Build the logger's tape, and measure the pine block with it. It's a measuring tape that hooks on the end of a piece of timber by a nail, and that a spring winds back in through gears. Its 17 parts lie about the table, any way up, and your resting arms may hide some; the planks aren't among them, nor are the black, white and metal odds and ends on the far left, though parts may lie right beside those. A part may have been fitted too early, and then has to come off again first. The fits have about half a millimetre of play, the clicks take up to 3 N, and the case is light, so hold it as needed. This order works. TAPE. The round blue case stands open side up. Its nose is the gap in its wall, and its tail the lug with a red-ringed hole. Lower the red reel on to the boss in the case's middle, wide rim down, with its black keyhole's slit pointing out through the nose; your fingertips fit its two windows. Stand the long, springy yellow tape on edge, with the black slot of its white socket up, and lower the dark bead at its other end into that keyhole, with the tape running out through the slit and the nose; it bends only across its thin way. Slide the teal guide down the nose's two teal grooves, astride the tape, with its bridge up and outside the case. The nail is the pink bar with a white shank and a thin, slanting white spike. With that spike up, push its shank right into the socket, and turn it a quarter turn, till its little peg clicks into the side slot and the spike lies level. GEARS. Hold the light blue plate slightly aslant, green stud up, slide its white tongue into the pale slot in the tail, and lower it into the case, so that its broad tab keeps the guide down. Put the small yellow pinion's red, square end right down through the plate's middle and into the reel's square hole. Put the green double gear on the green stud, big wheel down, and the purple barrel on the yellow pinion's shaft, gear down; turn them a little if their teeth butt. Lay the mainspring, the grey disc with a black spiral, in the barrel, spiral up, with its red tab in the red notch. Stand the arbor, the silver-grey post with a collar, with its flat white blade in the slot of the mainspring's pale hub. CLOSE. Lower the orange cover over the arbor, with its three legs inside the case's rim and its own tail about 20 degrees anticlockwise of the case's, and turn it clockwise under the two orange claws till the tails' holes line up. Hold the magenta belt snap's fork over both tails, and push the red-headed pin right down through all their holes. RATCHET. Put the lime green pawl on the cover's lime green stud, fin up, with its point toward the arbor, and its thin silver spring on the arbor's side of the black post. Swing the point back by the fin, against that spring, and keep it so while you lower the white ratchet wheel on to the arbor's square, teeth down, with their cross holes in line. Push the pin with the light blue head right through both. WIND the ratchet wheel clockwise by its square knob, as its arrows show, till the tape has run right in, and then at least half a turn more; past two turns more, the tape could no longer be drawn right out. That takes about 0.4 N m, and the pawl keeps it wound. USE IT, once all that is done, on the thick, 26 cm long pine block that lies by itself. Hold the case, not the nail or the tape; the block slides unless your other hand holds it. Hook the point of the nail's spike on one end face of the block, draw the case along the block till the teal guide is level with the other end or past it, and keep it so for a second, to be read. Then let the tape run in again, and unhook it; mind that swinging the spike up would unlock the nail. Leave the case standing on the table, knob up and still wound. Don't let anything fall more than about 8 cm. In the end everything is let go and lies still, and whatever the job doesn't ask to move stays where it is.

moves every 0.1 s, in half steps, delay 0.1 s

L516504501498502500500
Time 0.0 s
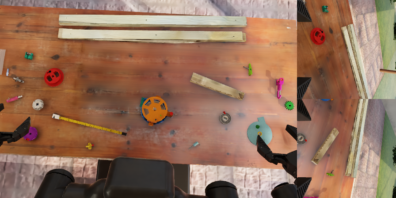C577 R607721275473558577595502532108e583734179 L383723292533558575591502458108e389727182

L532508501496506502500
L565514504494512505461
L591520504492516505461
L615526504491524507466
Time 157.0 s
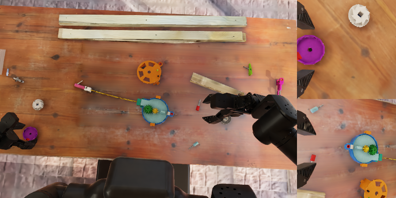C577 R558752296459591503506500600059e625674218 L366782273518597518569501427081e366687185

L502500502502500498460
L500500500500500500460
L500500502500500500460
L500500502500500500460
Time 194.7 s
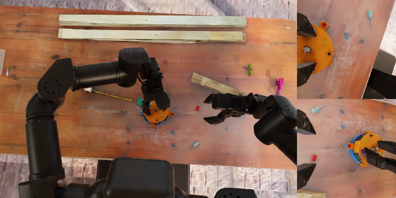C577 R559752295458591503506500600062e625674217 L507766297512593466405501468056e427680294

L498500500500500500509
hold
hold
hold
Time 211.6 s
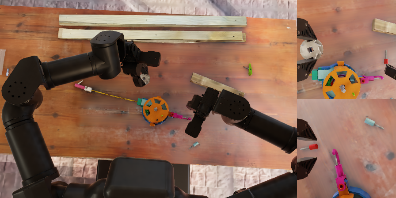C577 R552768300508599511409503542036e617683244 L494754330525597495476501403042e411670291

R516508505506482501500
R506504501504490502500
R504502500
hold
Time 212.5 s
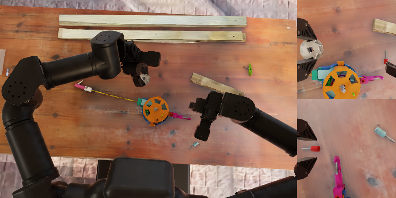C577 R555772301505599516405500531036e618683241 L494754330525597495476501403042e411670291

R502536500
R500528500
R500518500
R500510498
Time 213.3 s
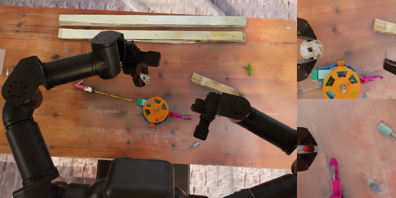C577 R556779302505599515405500532013e618685243 L494754330525597495476501403042e411670291

R498500498500500500487
R498500498500500500487
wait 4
R500484500
R500466500
R492436503490510505490
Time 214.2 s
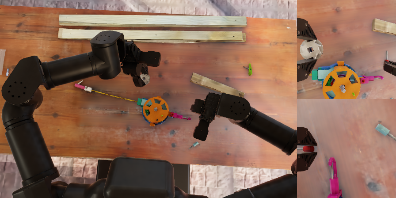C577 R555778301505599514405500532013e617684243 L494754330525597495476501403042e411670291

R484418501479520510490
R472432506470532519490
R466454505462540525490
R466466503460542528490
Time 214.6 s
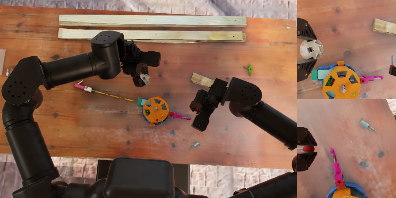C577 R550765298495600493412499548013e617682245 L494754330525597495476501403042e411670291

R466466503463544531490
R466470499463544535490e501520494
R468474497465544535490e505522486
R467480495467544539490
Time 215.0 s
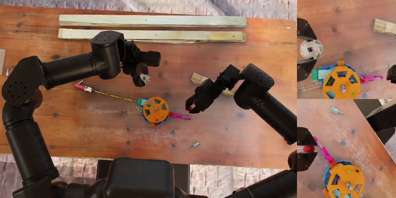C577 R542758297465589471432497573013e616684246 L494754330525597495476501403042e411670291

R468480497472544543490
R469484495474542544490
R469486495476542546490
R469494493478544546490
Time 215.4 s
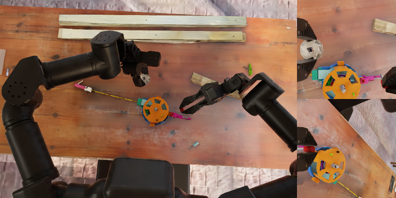C577 R533753297429565471459497591013e618687240 L494754330525597495476501403042e411670291

R471502490480544548490
R473512486484538546490
R477520488488534541490
R489532491494520523490
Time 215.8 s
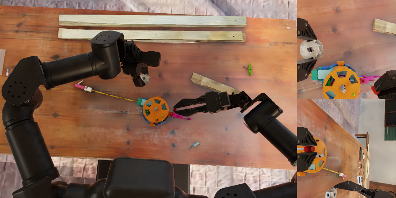C577 R526751296406532490489498599013e620692233 L494754330525597495476501403042e411670291

R499544490496506504490e492532495
R502522500e496520496
R502506502
R502500504
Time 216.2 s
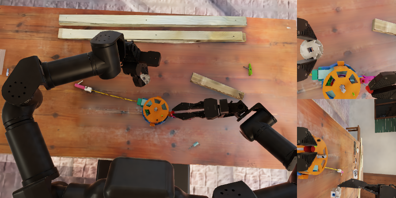C577 R525757294404526495495500600013e619697232 L494754330525597495476501403042e411670291

hold
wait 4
R504508502
R508514501500498502490
R504514500
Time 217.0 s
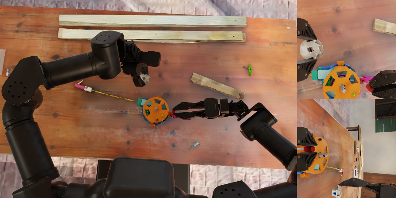C577 R526758295404527495495500600013e618697232 L494754330525597495476501403042e411671291

R500514500
R500510500
R500510498
R500506498
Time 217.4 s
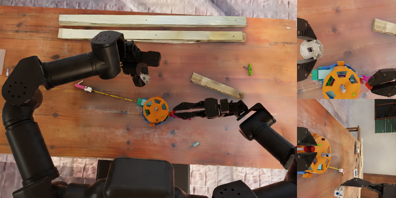C577 R527760295404526495494500600013e617699233 L494754330525597495476501403042e411671291

R500504498
hold
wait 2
R498502496
R498502496
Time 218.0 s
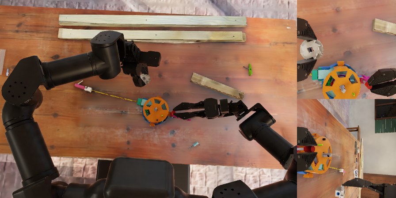C577 R527761295404526495494500600013e617700233 L494754330525597495476501403042e411671291

R498504496
R500506498
R500510500
R500514500
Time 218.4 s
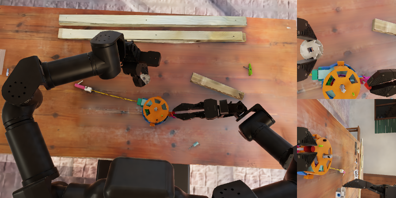C577 R526762295404526494494500600013e617700233 L494754330525597495476501403042e411671291

R500508500
hold
hold
hold
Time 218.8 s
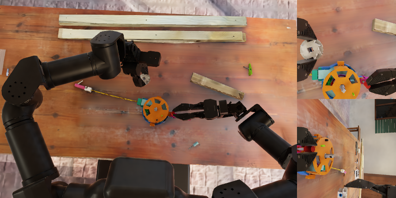C577 R526763295404526495494500600013e616701234 L494754330525597495476501403042e411671291

R500506500
R500512500
R500516500
R500516500
R500512500
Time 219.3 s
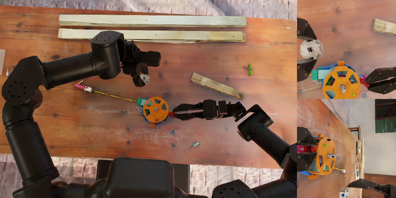C577 R526765295404526495494500600013e616702234 L494754330525597495476501403042e411671291

R500512498
R500510498
R500510498
R500508500
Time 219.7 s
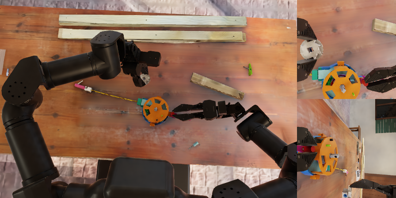C577 R526767295404526495494500600013e615704235 L494754330525597495476501403042e411671291

R500508500
R500506500
R500504500
hold
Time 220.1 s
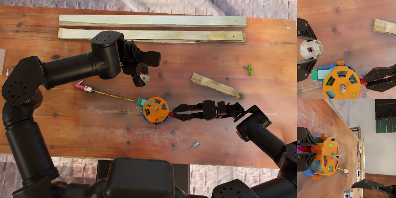C577 R526768295404526495494500600013e614704235 L494754330525597495476501403042e411671291

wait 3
R502502498
R502504498
R502504498
hold
hold
